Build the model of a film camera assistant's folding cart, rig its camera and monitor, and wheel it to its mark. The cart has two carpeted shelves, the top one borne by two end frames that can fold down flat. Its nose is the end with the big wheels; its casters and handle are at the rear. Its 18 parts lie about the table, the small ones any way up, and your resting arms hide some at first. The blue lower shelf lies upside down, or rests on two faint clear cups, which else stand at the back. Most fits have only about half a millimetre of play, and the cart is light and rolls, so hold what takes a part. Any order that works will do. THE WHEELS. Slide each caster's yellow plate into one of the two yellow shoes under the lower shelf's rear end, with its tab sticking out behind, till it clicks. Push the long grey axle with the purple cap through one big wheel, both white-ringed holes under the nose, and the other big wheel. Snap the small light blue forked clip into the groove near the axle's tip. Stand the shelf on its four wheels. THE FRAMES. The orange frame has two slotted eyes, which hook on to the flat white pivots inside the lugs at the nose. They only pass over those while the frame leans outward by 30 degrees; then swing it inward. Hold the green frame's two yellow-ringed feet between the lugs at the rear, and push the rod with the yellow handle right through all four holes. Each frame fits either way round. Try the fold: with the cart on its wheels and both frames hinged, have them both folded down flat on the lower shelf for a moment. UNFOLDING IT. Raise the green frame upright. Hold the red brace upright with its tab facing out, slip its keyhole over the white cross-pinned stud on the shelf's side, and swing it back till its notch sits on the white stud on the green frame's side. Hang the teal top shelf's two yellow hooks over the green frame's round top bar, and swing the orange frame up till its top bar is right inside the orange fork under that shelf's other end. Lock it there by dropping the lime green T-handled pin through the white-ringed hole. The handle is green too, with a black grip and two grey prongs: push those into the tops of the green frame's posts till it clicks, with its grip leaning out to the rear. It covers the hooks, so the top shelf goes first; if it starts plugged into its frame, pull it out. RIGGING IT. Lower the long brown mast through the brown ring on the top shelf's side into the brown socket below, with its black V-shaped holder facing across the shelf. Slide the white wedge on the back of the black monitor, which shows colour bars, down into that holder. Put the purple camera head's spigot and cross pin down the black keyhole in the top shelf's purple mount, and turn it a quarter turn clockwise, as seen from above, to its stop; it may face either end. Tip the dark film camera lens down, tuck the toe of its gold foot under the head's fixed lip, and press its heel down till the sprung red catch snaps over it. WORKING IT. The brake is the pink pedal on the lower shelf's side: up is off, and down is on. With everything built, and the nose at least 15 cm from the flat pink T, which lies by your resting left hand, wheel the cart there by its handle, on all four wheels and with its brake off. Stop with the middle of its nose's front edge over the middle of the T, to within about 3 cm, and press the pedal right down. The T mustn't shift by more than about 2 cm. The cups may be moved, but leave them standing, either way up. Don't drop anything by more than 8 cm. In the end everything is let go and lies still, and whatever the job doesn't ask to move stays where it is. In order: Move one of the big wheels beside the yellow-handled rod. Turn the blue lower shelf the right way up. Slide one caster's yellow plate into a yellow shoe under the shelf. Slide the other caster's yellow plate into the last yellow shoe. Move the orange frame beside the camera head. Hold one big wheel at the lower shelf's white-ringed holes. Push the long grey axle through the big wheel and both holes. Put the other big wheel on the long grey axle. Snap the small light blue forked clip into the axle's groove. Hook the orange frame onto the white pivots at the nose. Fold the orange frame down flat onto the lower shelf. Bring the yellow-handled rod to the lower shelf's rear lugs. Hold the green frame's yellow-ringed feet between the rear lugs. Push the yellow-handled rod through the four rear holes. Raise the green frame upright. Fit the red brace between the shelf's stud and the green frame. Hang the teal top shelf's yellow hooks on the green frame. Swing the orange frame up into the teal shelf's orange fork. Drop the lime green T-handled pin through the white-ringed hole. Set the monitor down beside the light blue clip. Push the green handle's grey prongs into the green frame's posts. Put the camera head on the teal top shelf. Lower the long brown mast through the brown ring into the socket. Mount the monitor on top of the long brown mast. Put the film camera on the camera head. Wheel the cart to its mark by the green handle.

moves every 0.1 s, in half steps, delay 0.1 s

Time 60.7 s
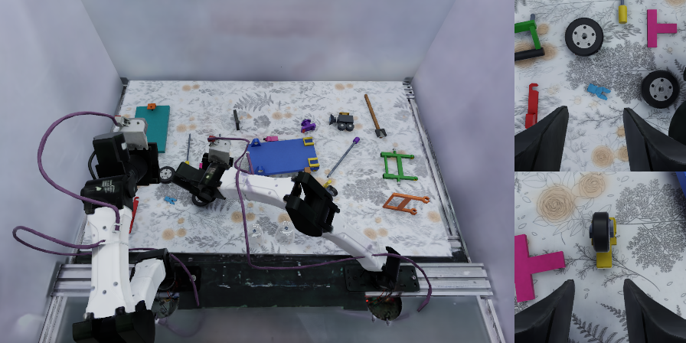C560 R469720377511552585598507483036 L430679357499565576600500501039

R514510497503502482500
R519508497503500482500
R516506498503500482500
R516506498503500482500
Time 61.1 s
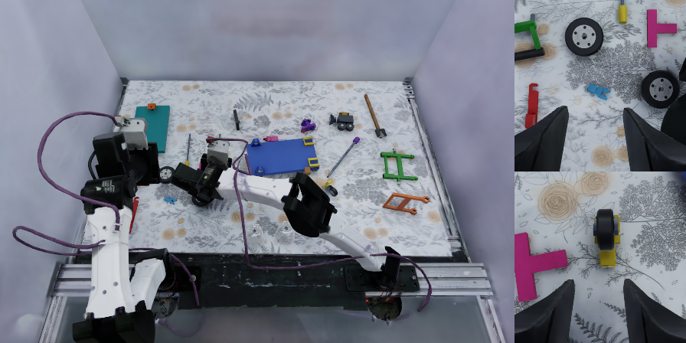C560 R469721377512552584598506483036 L430679357499565576600500501039

R516506498503500482500
R516506498503500484500
R512506497503500488500
R509502500501500492500
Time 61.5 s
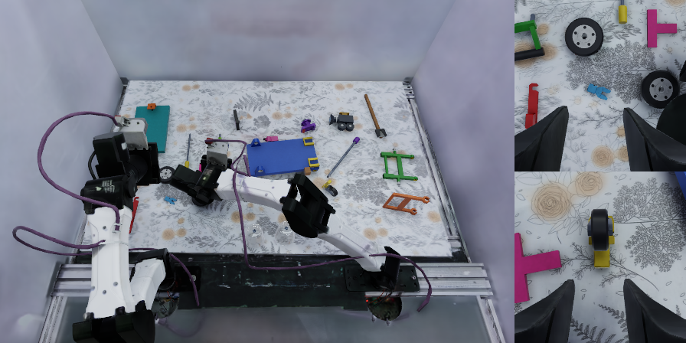C560 R470722377515551585598501482036 L430679357499565576600500501039

R504498500
hold
hold
hold
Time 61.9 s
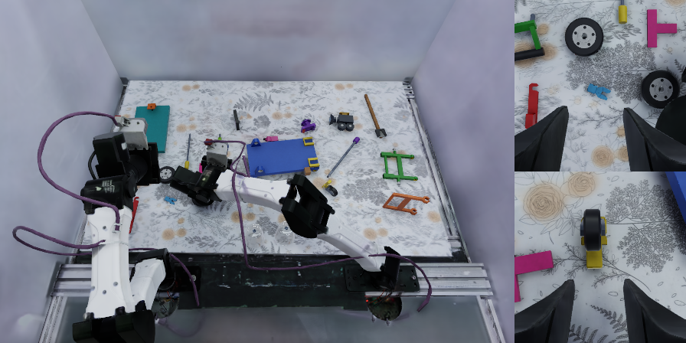C560 R471722377516550585598499482036 L430679357499565576600500501039

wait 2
R497512512
R498522521501498503500
R496520520
R498526525
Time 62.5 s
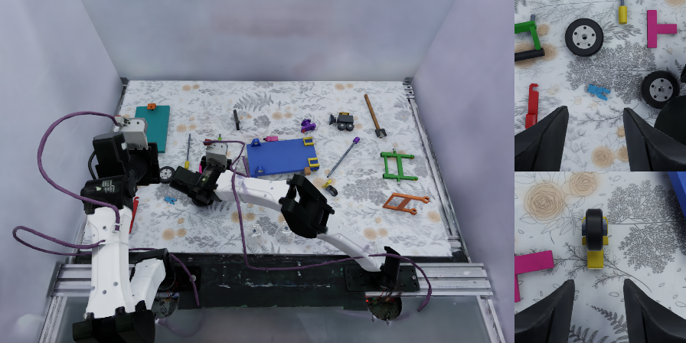C560 R470723377515549586599499484036 L430679357499565576600500501039

R501528527
R505534528
R510540528
R512536523
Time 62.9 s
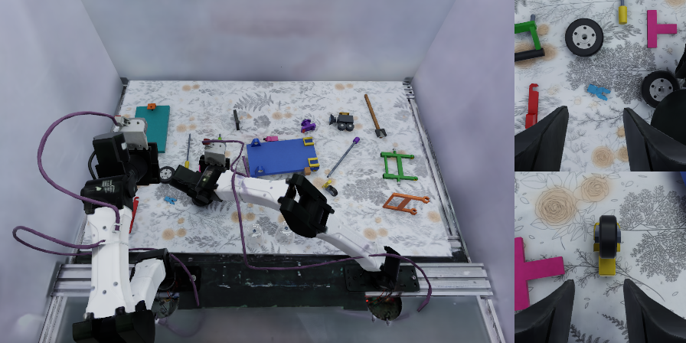C560 R469724380514548587599500484036 L430679357499565576600500501039

R511534520
R509532519
R509534519
R511536520
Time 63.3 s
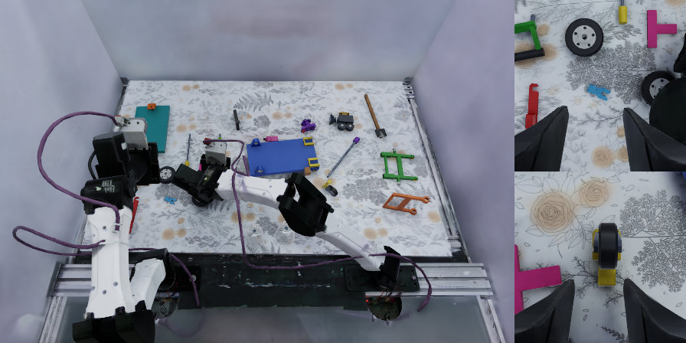C560 R469725382514548587599500484036 L430679357499565576600500501039

R511532516
R510528513
R509524508
R508522508
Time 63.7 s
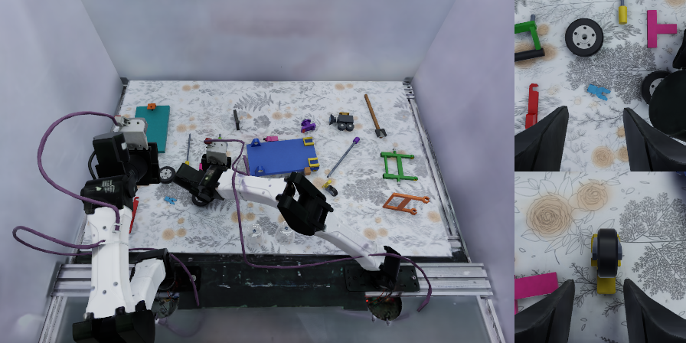C560 R469727383514548587599500484036 L430679357499565576600500501039

R508522508
R508522506
R508520506
R505516504
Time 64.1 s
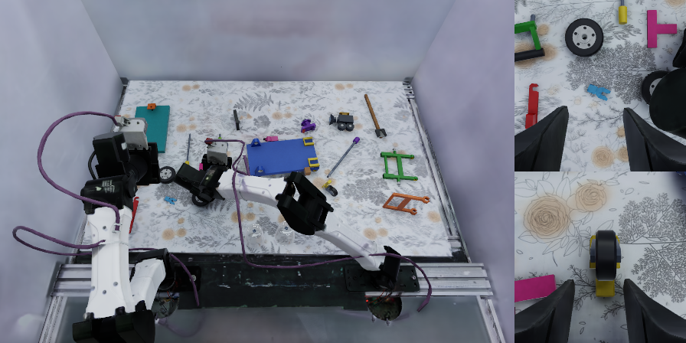C560 R471729383515548586599499484036 L430679357499565576600500501039

R499506502
R494500498
R495500496
R497500497
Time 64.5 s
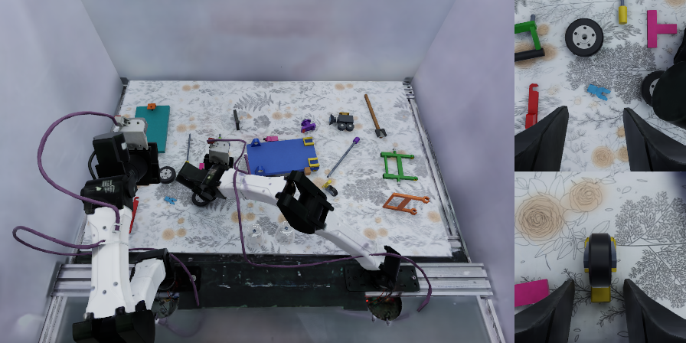C560 R471730384514549586599500483036 L430679357499565576600500501039

hold
hold
R501498498500498500464
R500498500500500500464
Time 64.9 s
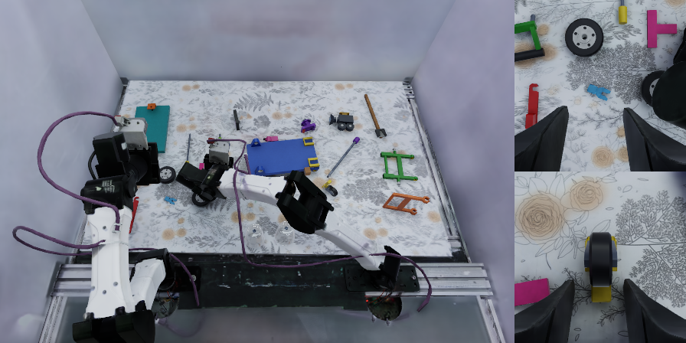C560 R471730384514550586599500484023 L430679357499565576600500501039

R502498501500500500477
R501498498500500500487
R501496498500500500487
R501498498500500500487
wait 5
R503478499
R503460499
R509430500
R513402501
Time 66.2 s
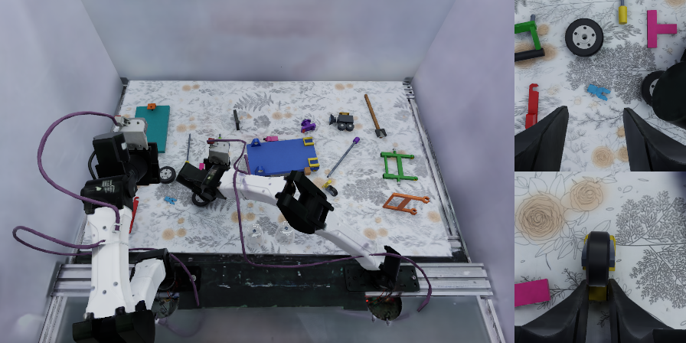C560 R471730384515550586599498484013 L430679357499565576600500501039

R512384503
R517362507505494509490 L506504501500504500500
R526352511507492509490 L514506504500508500500
R538352512505488509490 L519510506500512500500
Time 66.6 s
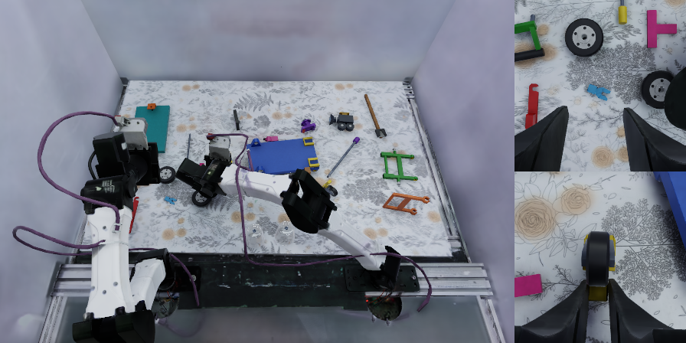C560 R475720382515551585599495486013 L431679357500565576600500500039

R523386517507492509490 L515510506500510500500
R532416516505478509490 L533522510497520501500
R546440515504464506490 L552532516497532501500
R539456510503466503490 L549534513496530500500
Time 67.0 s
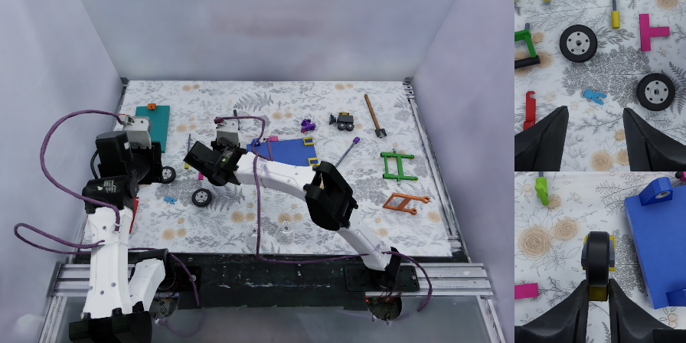C560 R484710382509553584600493494013 L435678358505563577600501492039

R528430525509460515490 L558540516496536500500
R512418533514452523490 L566542520495540502500
R532442522510444517490 L584548523495550502500
R535442524511438516490 L591550526495554502500
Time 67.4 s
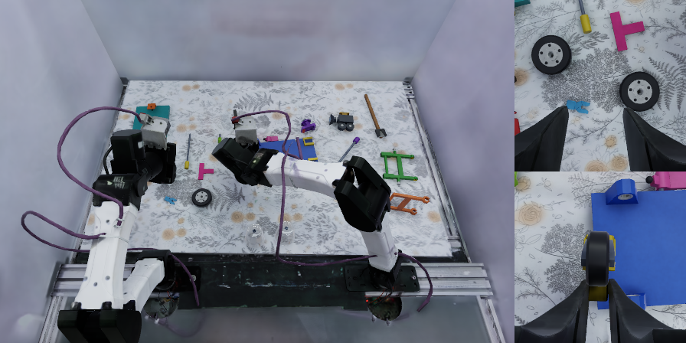C560 R495708382494556583599493512013 L445683361518565573596502474039

R529438530514436519490 L588548527497554501500
R524442526514432517490 L589546526497554501500
R522444520514430517490 L590544524500556500500
R523446518515428515490 L590542524500556500500
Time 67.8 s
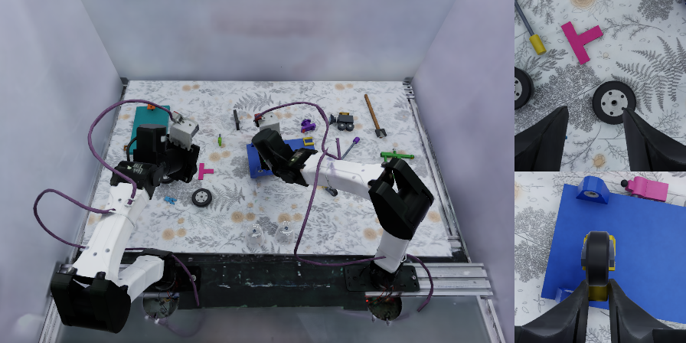C560 R507707384472557577593497536013 L458691365535569564587502450039

R523446517515428515490 L591544522500558500500
R525448513516426513490 L592546520498558499500
R526448511516426513490 L592540520501558498500
R530452506516424513490 L593532523502558496500
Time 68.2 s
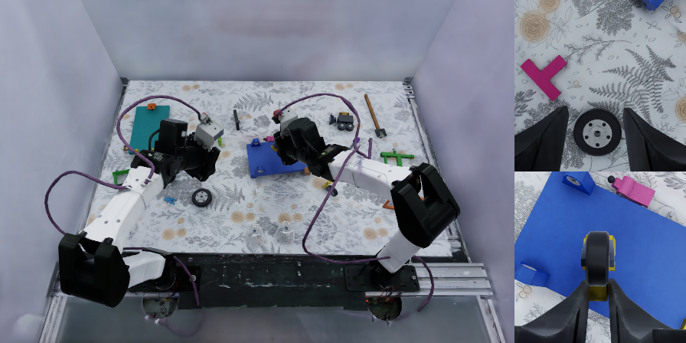C560 R518706386451557566580500559013 L471700368549572550571501429039

R532454503516424513490 L594522525504560495500
R536460498515422511490 L597516529504560495500
R539466491511422509490 L596518524504560495500
R540470487512422507490 L594524519502560494500
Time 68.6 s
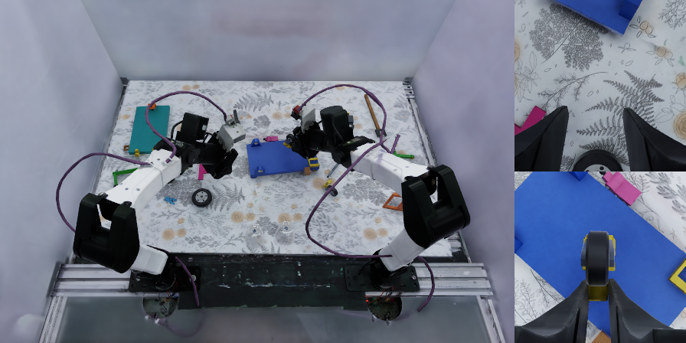C560 R529705388433555550561502579013 L484705373559573535550501413039

R543470492511422509490 L589524515500560496500
R545476498511422509490 L586524513500558496500
R525482493509438510490 L560512502500542496500
R519494486506448511490 L538510488495532496500
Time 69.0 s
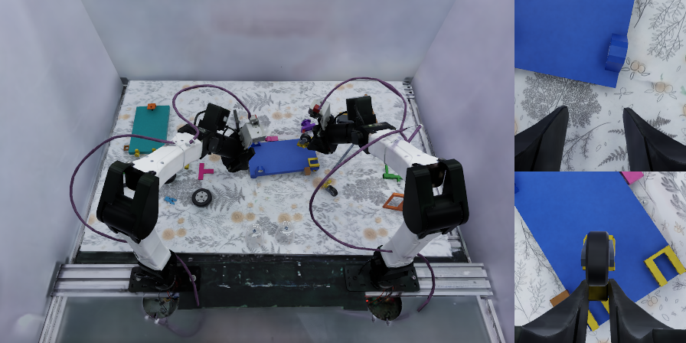C560 R541704389422555531538501593013 L497710378566572521527503404039

R512500481506456511490 L520504478493522497500
R513498490506460511490 L519502482493520497500
R519498502506468511490 L519506482491518496500
R514492502506474511490 L514508478490514498500
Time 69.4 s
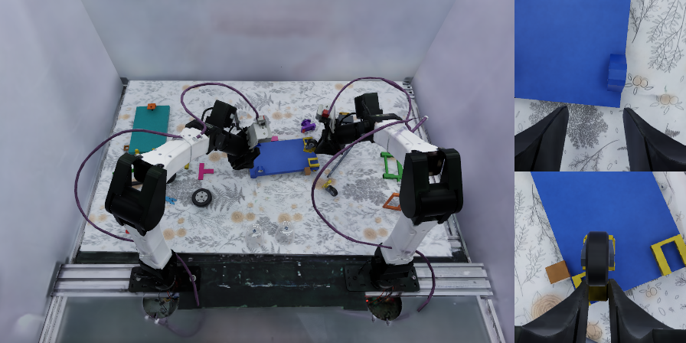C560 R545709387418555518523502597013 L500710379568572517520505402039

R504490500506480511490 L510506478488512497500
R496488500507484514490 L508504477490508498500
R494488504507490514490 L505502478491508496500
R496490509505492513490 L505502478490508498500
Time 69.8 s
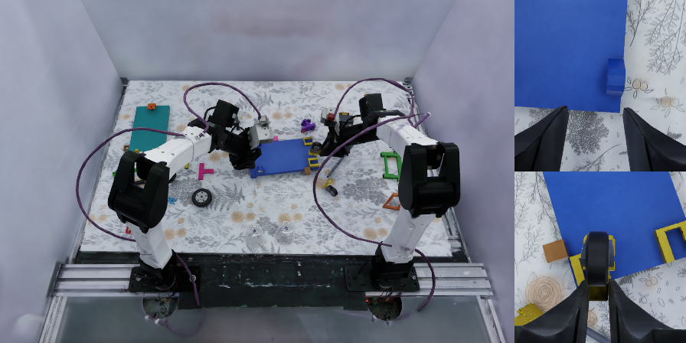C560 R548711386417555514517501598013 L500711378568572516518505402039

R497494507503494512490 L503502477490506498500
R497498507503494512490 L502502479490506498500
R495496507503494514490 L502502486493504497500
R491492505503494514490 L502502490
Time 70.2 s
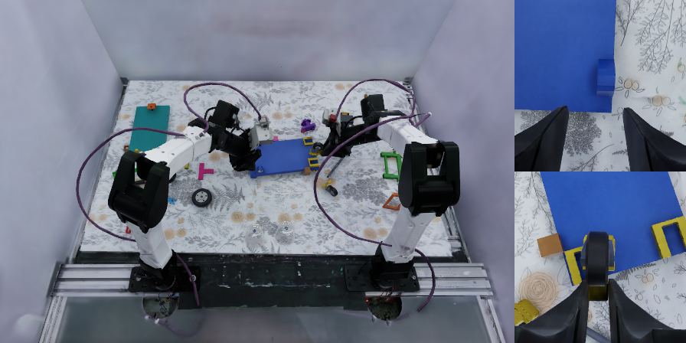C560 R549712387418555514517500599013 L501711376569572511515501401039

R488490502501494513490
R488488502501494513490
R487488501501494513490
R487488501501494513490
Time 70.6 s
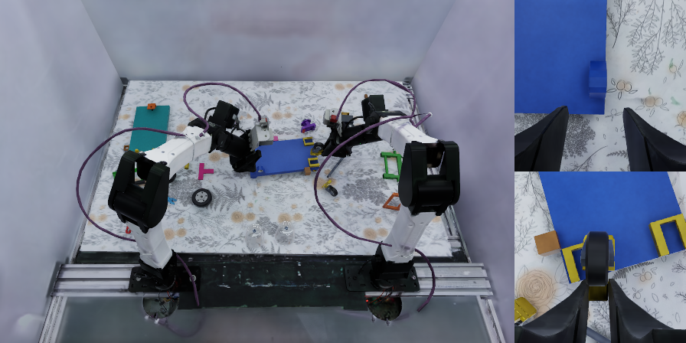C560 R549712387417554514516500599013 L501711375570571510514500401039

R488488502500496511490
R492488503500498509490
R494488504
R498490506
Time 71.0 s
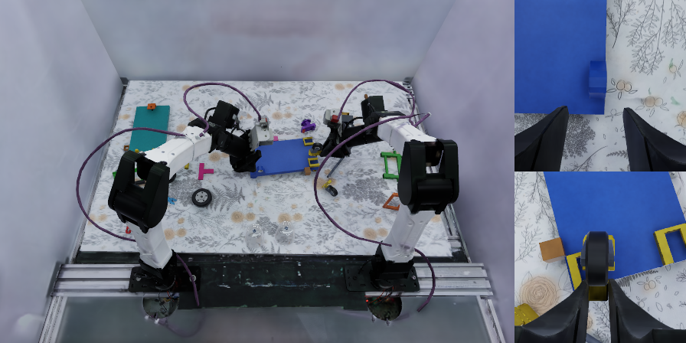C560 R548712386414550512515501599013 L501711375570571510514500401039

R499492506
R501494507
R502496505
R501498503
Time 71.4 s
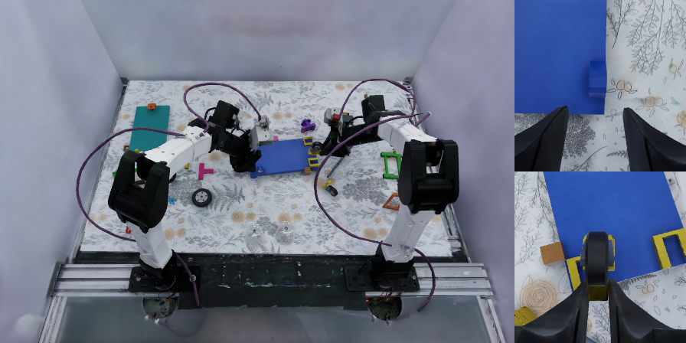C560 R548710387414549512514501599013 L501711375570571510514500401039

hold
hold
L508514501
L518526503502500501500
L516526503
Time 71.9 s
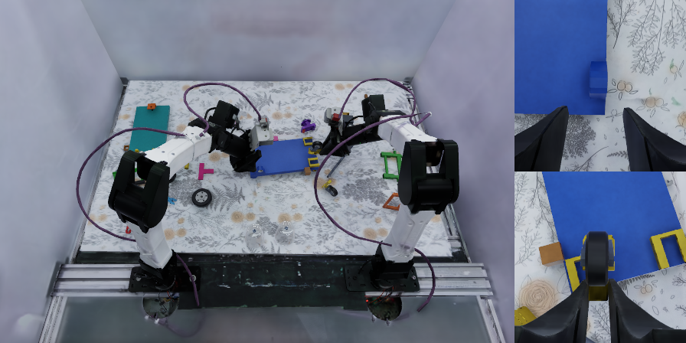C560 R548710387414549512514501599013 L502711376570571510514500401039

L520530500
L519524502
L517522505504498502500
L515524505
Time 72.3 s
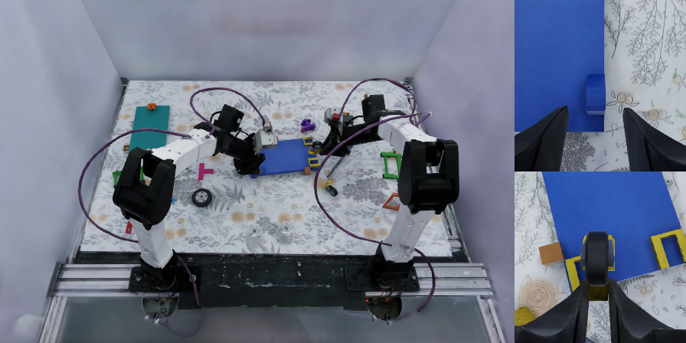C560 R548710387414549512514501599013 L505715375570570509512500401039

L509518504
L508516506
L508516506
L509520504
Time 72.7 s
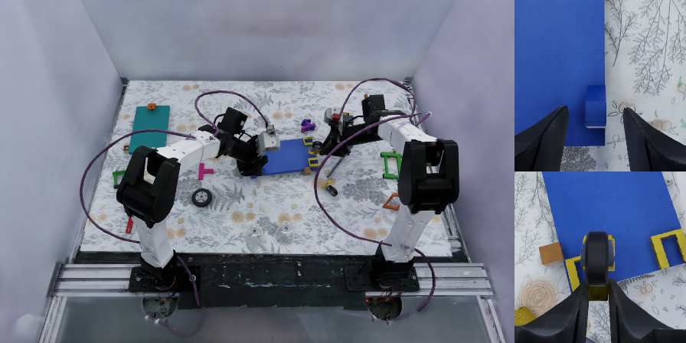C560 R548710387414549512514501599013 L506718376570570509512501401039

L510522502
L506516501
L502510501
L499504502
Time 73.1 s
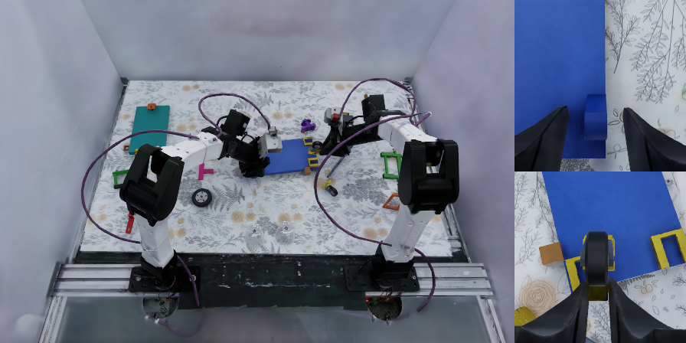C560 R548710387414549512515501599013 L508720376570570509512501401039

L497504501
L497504501
L498504499
hold
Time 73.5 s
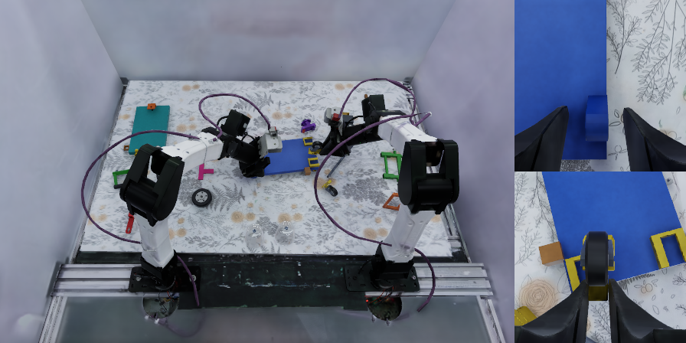C560 R548711387414549512515501599013 L508720376570571510513501401039

hold
hold
L501496503
hold
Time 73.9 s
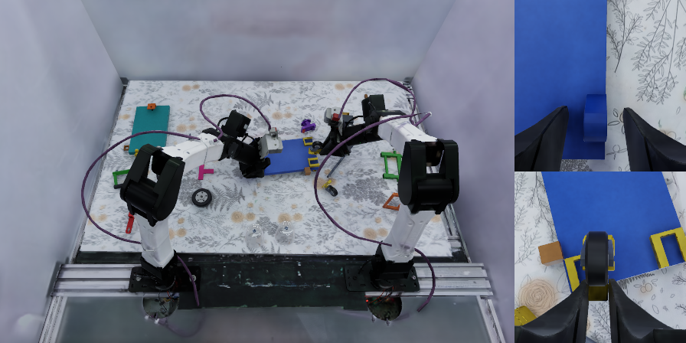C560 R548711387414550512515501599013 L507721376569572510514501401039

hold
hold
L500496500501500498460
L500496500501500498460
L500496500501500498474
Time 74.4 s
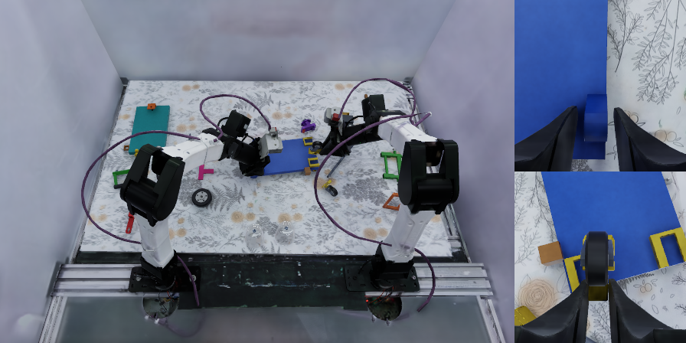C560 R548711387414550513515501599013 L507721376569571510514501401014

L499496502503500499486
L499496502503500499486
L499496502503500499486
L499496502
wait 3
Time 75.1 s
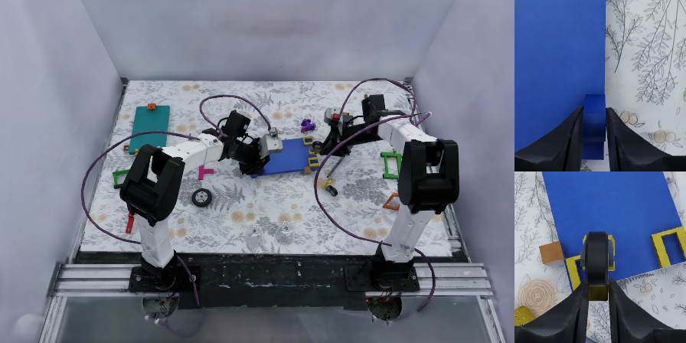C560 R548711387414550513515501599013 L507721376569571511514501401014

hold
L486496498500506500490
L472494494500510500490
L446494488500520500490
L428492484498526499490
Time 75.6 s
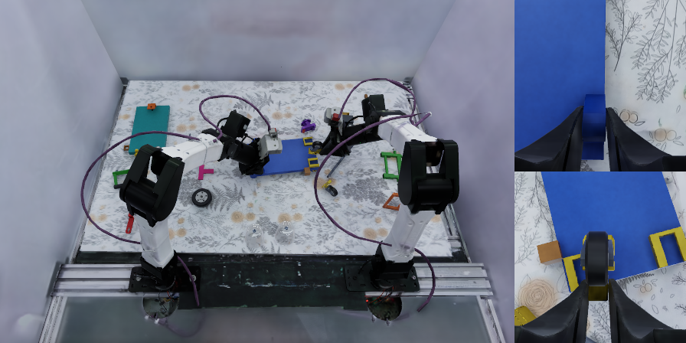C560 R548711387414550513515501599013 L506721376569571510511502401014

L435492483498526499490
L446494479496528498490
L459494474496528498490
L463494475496526498490
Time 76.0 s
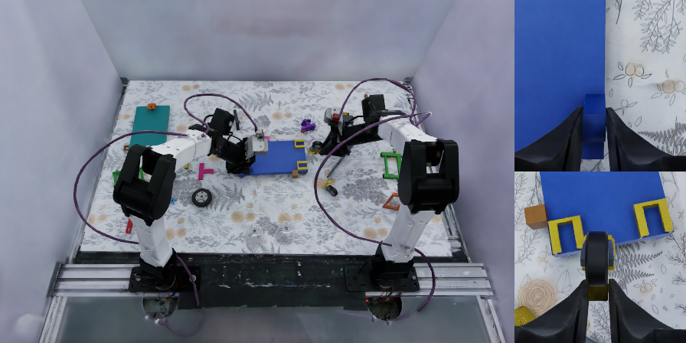C560 R548711387414550513515501599013 L496721375569572504502503400014

L463494480494522498490
L467496481494518498490
L472496484494516499490
L476498485494514499490
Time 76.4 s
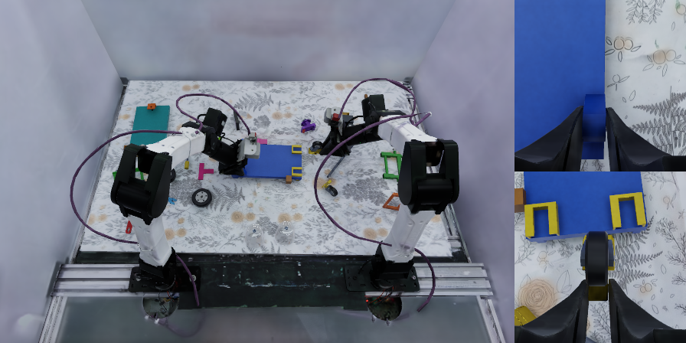C560 R548711387414550513515501599013 L491721373570572499494504400014

L478498486492514499490
L479500489493512497490
L481500489493512497490
L488500493493510497490
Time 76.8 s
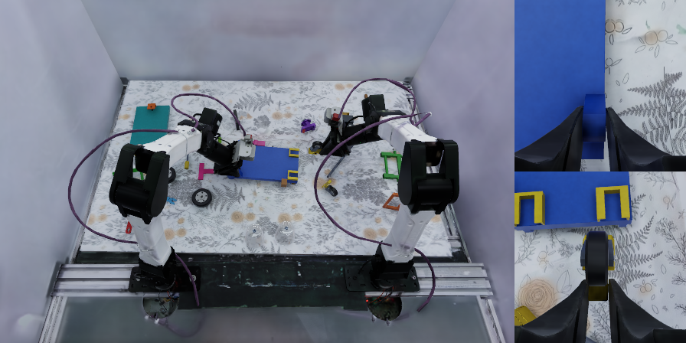C560 R548711387414550513515501599013 L488721372569572496490504401014

L496500494493508497490
L501500494493506497490
L502500496493504497490
L502500496491504496490
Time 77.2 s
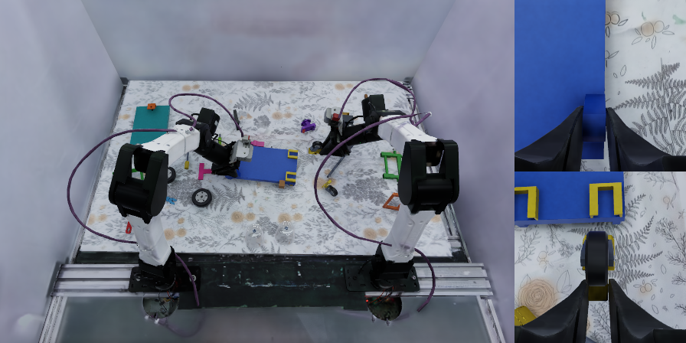C560 R548711387414550513515501599013 L487721372569572495488504401014

L502500496491504496490
L502500494493502497490
L501500494493502495490
L501498492
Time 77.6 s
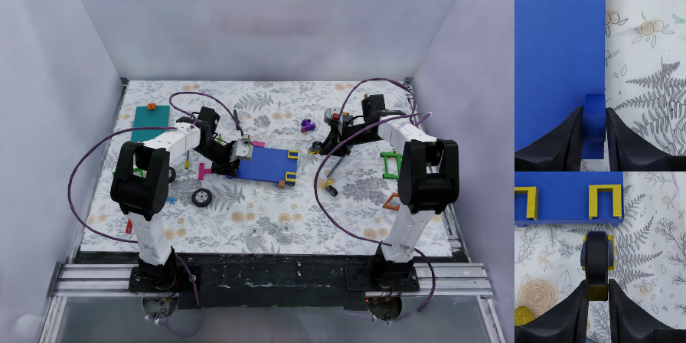C560 R548711387414550513515501599013 L487721372569572493487503401014

L502498494
L504498495
L503500497
L503500497
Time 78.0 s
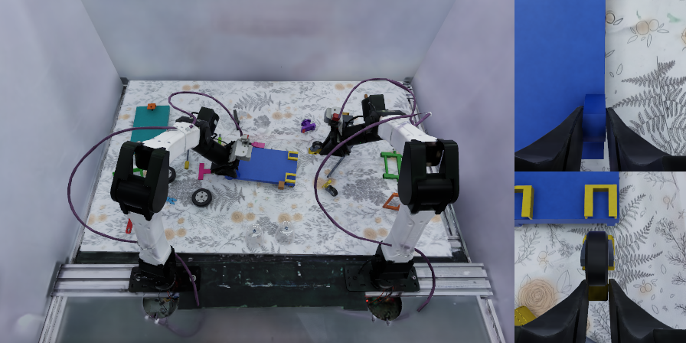C560 R548711387414550513515501599013 L487721371569572491486501401014

L504500500
hold
hold
hold
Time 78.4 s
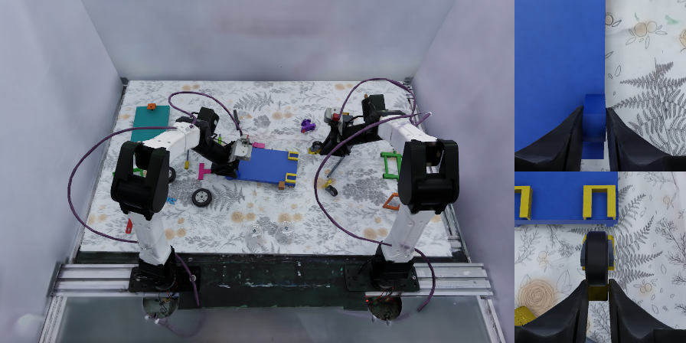C560 R548711387414550513515501599013 L487721371570571491486501401014

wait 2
R495510502 L499502502502500501490
R490520502 L497506503
R486530503501500498490 L497506503
R486540503 L497506503
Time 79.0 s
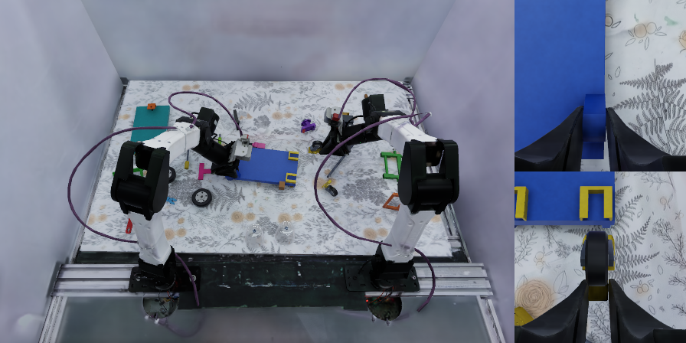C560 R548711388414549514515499599013 L487721371570571491486501401014

R482542501 L497504503
R483538504497498497490 L497504503
R486538503 L497504503
R488540502495500496490 L497506501
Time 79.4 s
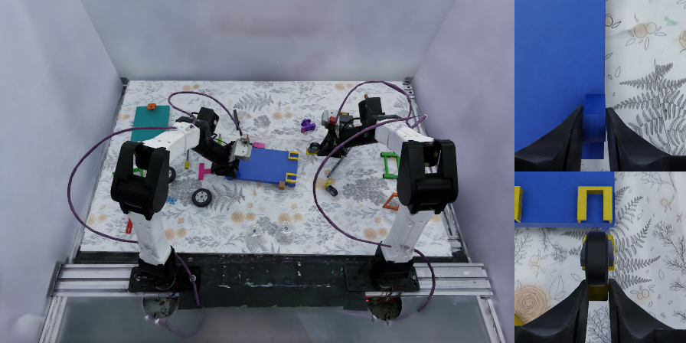C560 R546713388414549514515497599013 L487721371570571491486500401014

R488544502493500495490 L497504501
R487548499493500497490 L497506501
R488548497493500497490 L497506501
R491544496493500497490 L497504501
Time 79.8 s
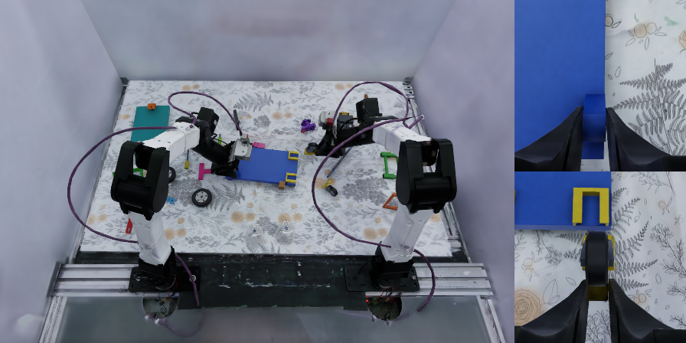C560 R545715389415550515515496599013 L487721371570571491486500401014

R493538495493500497490 L497504501
R494532498492500499490 L497504501
R493530495490500498490 L497504501
R494532493490500498490 L497504501
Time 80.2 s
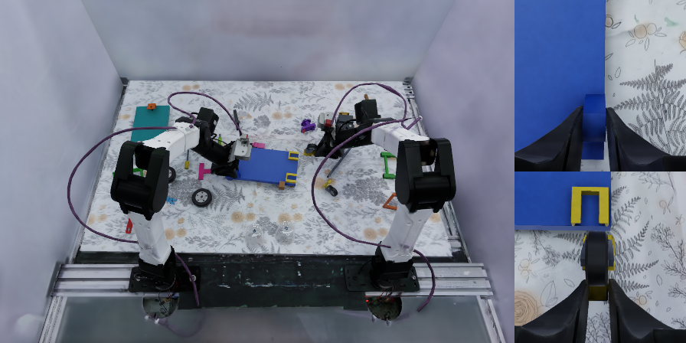C560 R545716389415550515515495599013 L487721371571570491486500401014

R494530493490500498490 L497504501
R496526494492500499490 L497504501
R497518497 L497504501
R501508498 L497504503
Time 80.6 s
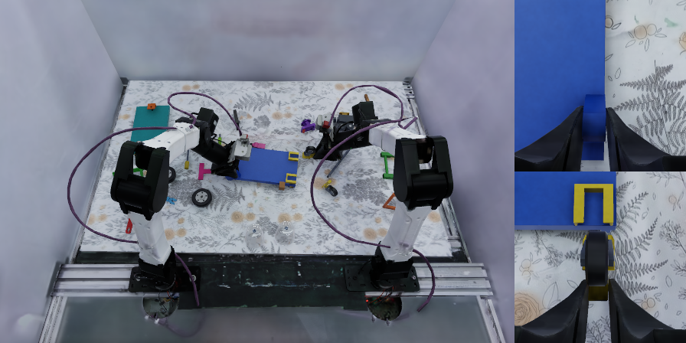C560 R544720388415551513515499599013 L487721371571570491486501401014

L497504503
L497502501
L497502501
L497502501
R494502499 L497502503
R490504498 L497502503
R484506497 L497502501
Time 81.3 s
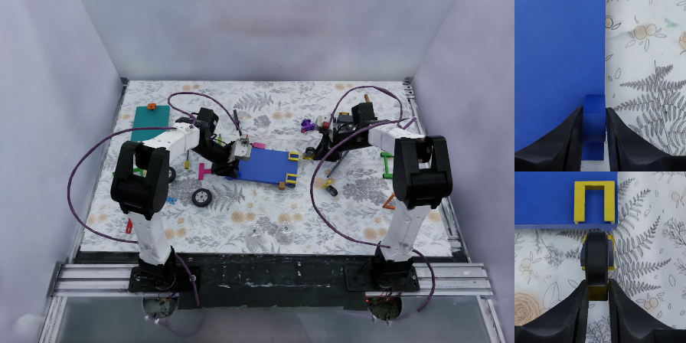C560 R543721388415551513515500599013 L487721371571570491486501401014

R484506497 L497502501
R490504502 L497502501
R496500505
R500498504
